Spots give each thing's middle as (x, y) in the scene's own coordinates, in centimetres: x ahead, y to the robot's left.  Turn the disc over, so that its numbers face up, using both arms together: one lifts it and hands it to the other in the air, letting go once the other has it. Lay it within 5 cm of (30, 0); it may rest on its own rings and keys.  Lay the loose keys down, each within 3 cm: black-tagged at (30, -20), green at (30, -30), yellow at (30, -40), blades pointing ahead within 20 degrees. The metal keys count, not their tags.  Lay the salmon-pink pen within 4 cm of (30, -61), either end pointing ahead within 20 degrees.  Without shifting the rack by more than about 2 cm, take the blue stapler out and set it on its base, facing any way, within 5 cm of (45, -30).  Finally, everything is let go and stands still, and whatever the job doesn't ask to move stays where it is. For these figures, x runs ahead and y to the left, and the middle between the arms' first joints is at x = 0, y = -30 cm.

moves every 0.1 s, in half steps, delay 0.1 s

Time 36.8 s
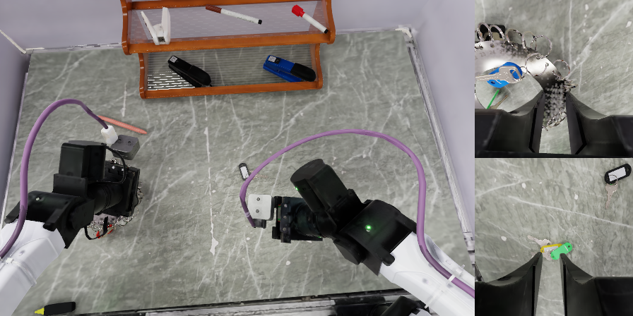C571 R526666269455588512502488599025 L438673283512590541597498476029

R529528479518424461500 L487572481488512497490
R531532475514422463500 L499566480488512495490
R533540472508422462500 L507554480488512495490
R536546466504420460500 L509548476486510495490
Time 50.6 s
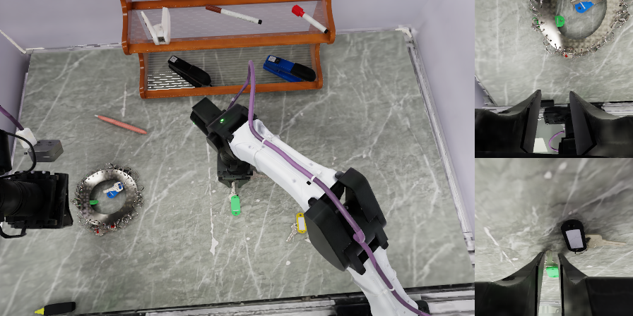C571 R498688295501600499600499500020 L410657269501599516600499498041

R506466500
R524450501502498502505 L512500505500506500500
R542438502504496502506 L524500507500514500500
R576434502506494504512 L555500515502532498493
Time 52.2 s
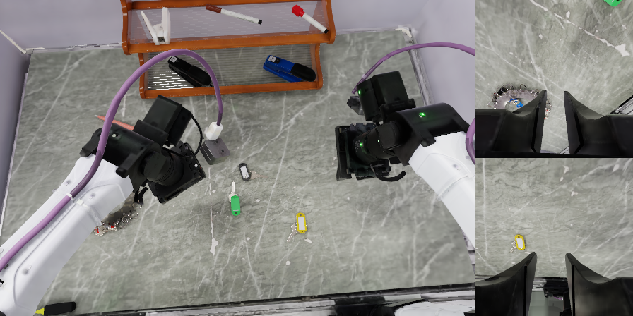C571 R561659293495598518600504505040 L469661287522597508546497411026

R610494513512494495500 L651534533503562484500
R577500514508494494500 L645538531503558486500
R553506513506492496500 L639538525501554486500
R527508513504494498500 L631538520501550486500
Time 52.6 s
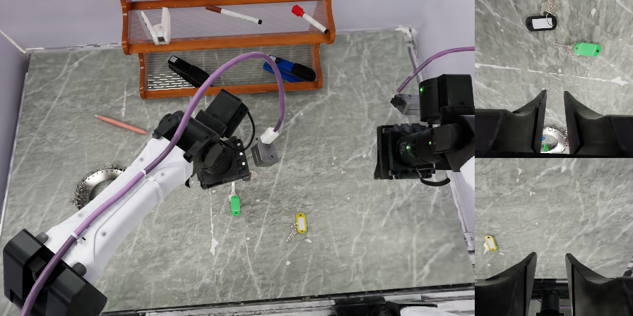C571 R578657293499597524600501504040 L491667294528596504519498402026

R513510513 L623540516499548488500
R505508514 L606538505494542490500
R501510514 L592534498494538492500
R501510512 L567526489492530496500
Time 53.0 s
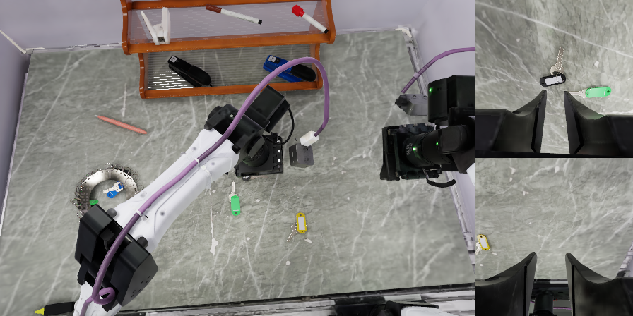C571 R581657293499597524600499506040 L511673301534594501498502400026

R501510512 L545518482490524498500
R502510510 L525510477490518498500
R502508508 L509508472488512499500
R502508506 L503506472488510499500
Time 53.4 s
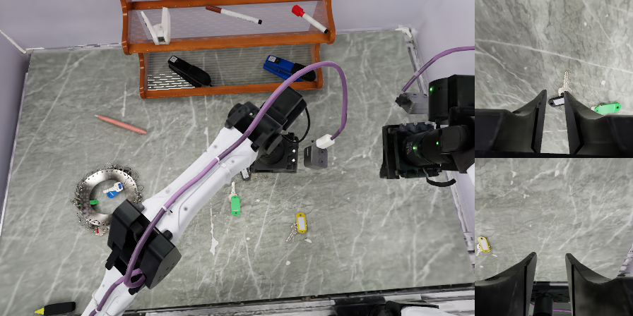C571 R581657294499597526600500506040 L517676303535593499490503401026

R500508502 L505506474490508500500
R500508502 L507504476492508498500
L507506478492506498500
L507506478492506498500
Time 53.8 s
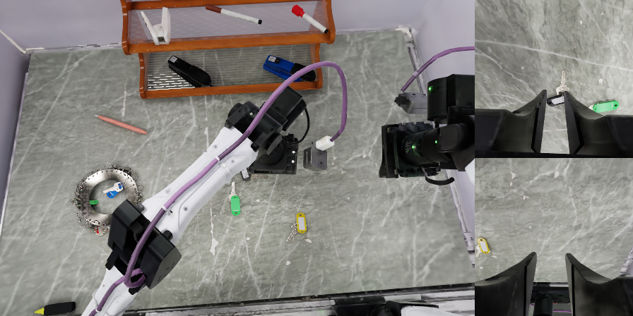C571 R581658294498597525600500506040 L517676302535593497488502401026

L503506482492504500500
L501508486494504502500
L496508492
L498506498
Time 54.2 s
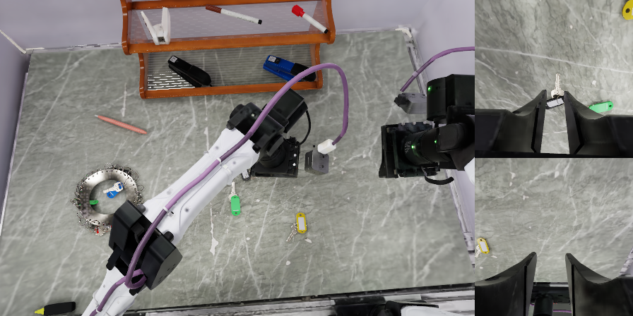C571 R581658294498597525600500506040 L518676300536593493486499401026

hold
hold
hold
L502498504
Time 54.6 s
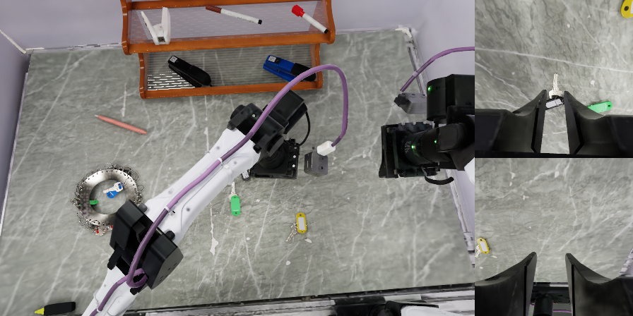C571 R581658294498597525600500506040 L518677299535593492485497401026

L502496504
L502494504
L502494504
L502496504
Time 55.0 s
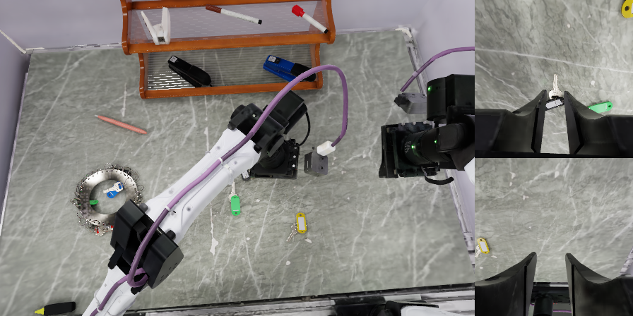C571 R581658294498597525600500506040 L518677299535593492485497401026

hold
hold
hold
hold
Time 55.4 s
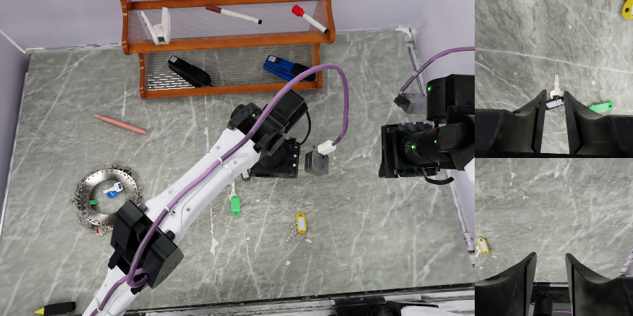C571 R581658294498597525600500506040 L518676300536593493485498401026

L498506500
L498510500
L496522500
L496536498
L494548498
L498548502
L504534508506498494500
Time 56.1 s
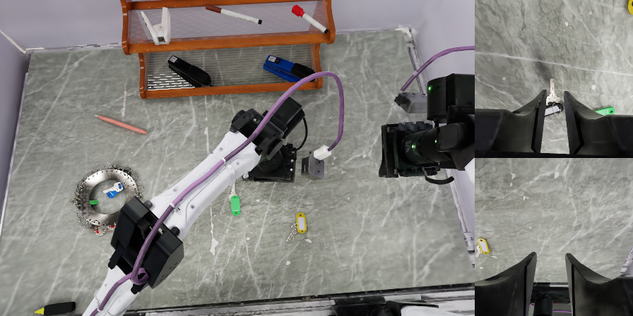C571 R581658294498597525600500506040 L517683298533594490485494401026

L505524512508498492500
L507516512508498492500
L506520510506498494500
L504518510504498496500
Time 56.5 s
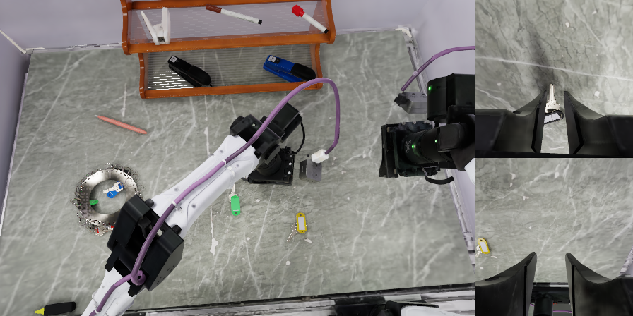C571 R581658294498597525600500506040 L517686298535593491485496401025

L502518506
L498518504
L496518502
L496518502
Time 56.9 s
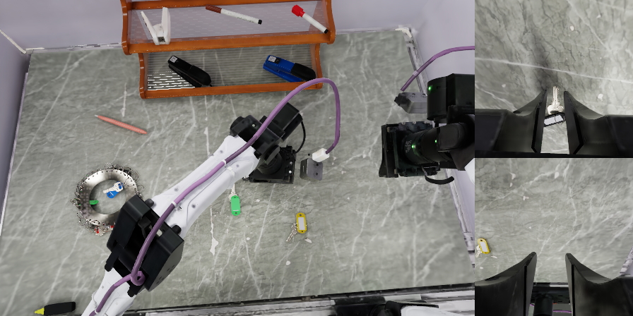C571 R581658294498597525600500506040 L518686299536593493485498401025

L496518502
L496518502
L496518500
L494518500500498502475
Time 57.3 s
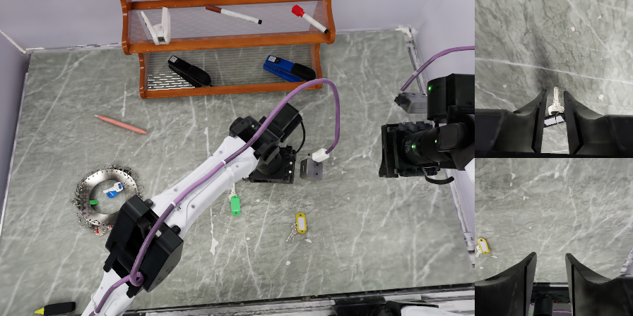C571 R581658294498597525600500506040 L518686299537593493485499401025

L494516500498498502475
L492516498498498502485
L492516500500500504494
L494514500500500504494
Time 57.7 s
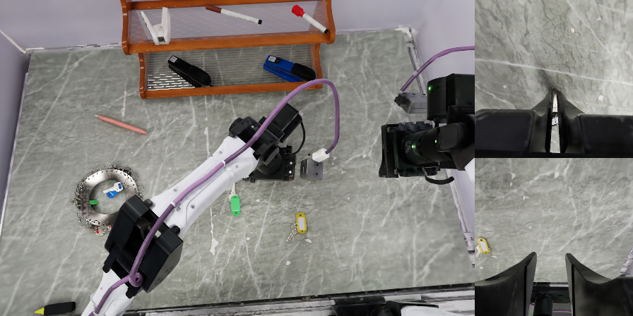C571 R581658294498597525600500506040 L518686299537593494485499401007

L494514500498500504494
L492506500
L492500500
L490480496
L486460493
L484432491
L484404491
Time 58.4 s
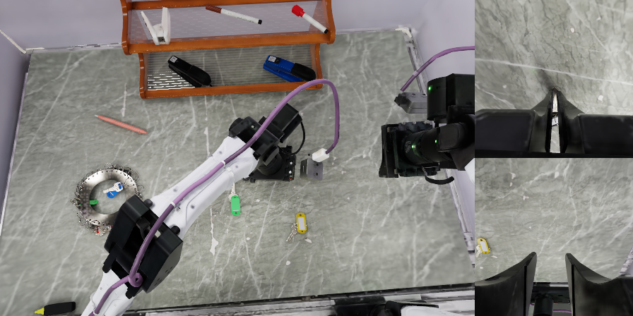C571 R581658294498597525600500506040 L518686298537593493485498401007

L488388493
L486386493
L484402491
L484412491
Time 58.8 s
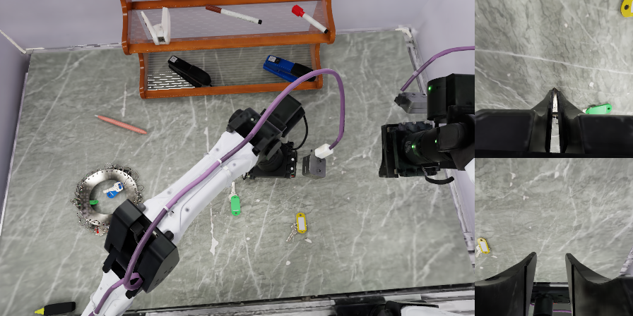C571 R581658294498597525600500506040 L517678298536593492485497401007

L488424493
L490436496
L492444498506500498494
L494444502506500496494
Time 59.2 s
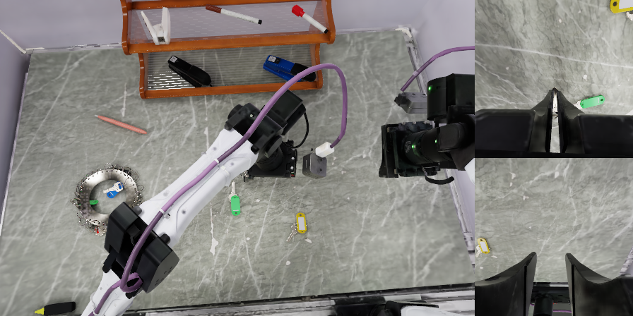C571 R581658294498597525600500506040 L516675297534593490485495401007

L496444504508498494494
L496444504508498494494
L498444504508500494494
L498452504506500496494
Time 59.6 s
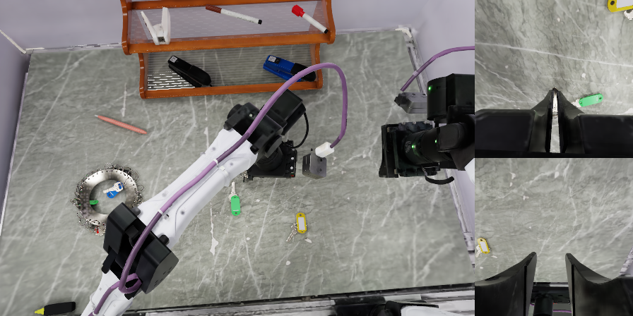C571 R581658294498597525600500506040 L516673296535593491485496401007

L498468504
L498492502
L496508498
L496512498
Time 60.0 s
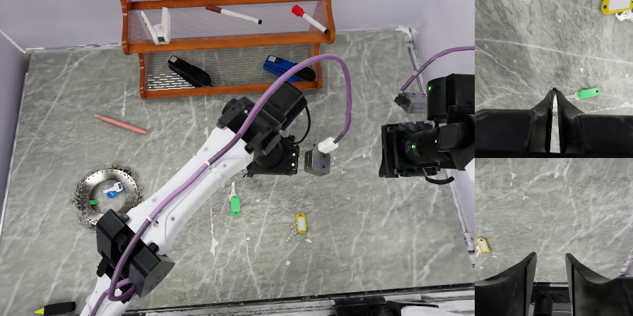C571 R581658294498597525600500506040 L516666297537593493485499401007

L498512500
L498512500
L500510500
L500510500
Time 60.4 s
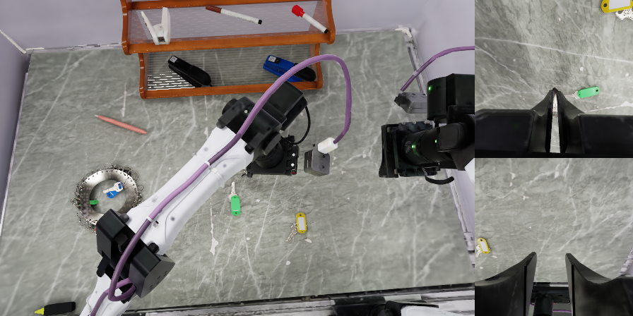C571 R581658294498597525600500506040 L516666297536593493486499401007

L500510498
L500510500
L500510500
L500510500
L500510498
L500510498
L500510500
L492508498498490502494
L486506495498482504494
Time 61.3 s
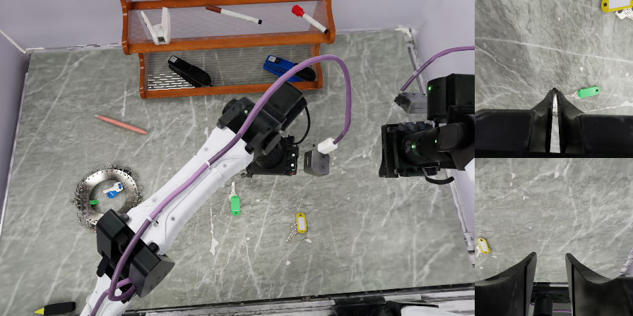C571 R581658294498597525600500506040 L516666297536593493485498401007

L469504489498458508494
L460480490502436508494
L446458489508408508494
L440442493514388507494
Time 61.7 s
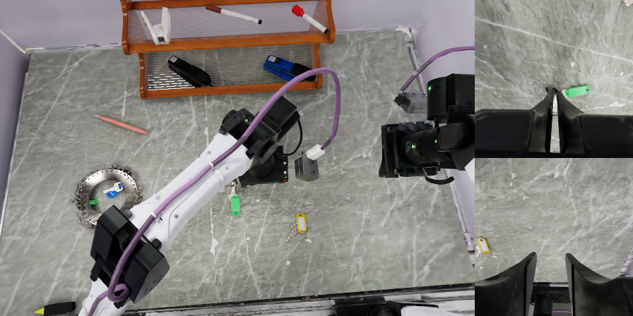C571 R581658294498597525600500506040 L509674292527596491501490400007

L432448493516372505494
L428460497518364503494
L426472499520358499494
L424480500522356497494
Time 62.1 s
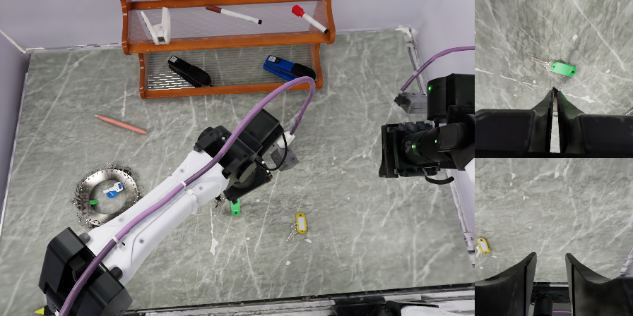C571 R581658294498597525600500506040 L497671285517598506552496414007

L424482502526356493494
L428482505533358490494
L433490515535370488494
L439496523535382486494
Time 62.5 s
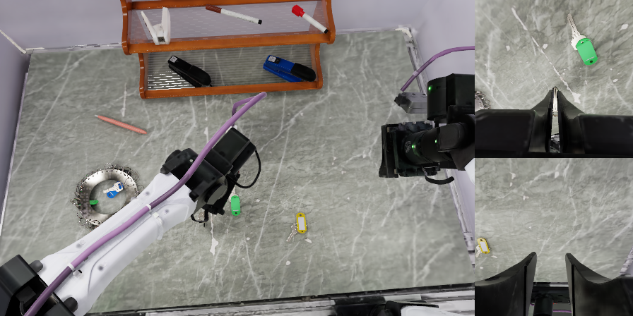C571 R581658294498597525600500506040 L483672280504598520592504460007

L450510542533408488494
L455520556529428489494
L465528568524452491494
L471534573520470491494
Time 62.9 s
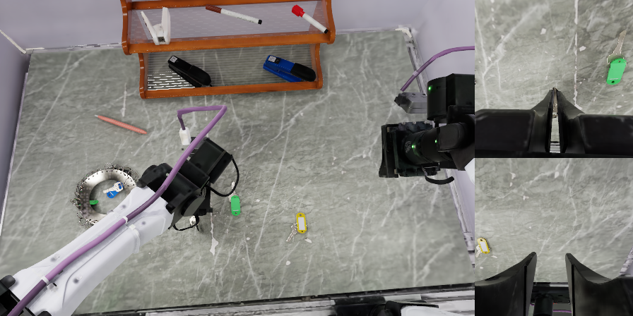C571 R581658294498597525600500506040 L475676281496596529600504500007

L473546561514482497494
L480552551510488498494
L488546541508492498494
L492536534508496498494
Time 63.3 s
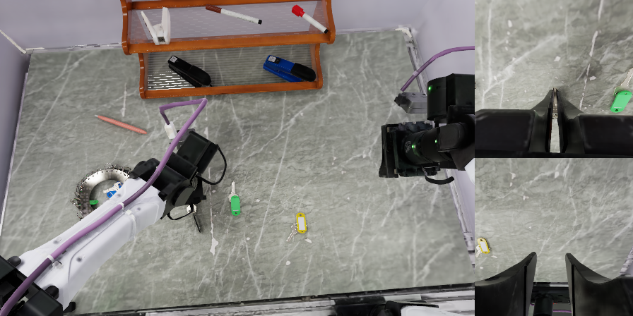C571 R581658294498597525600500506040 L471682288495595532600502510007

L495522528508498498494
L497516524508498500494
L497512518506498500494
L495510516
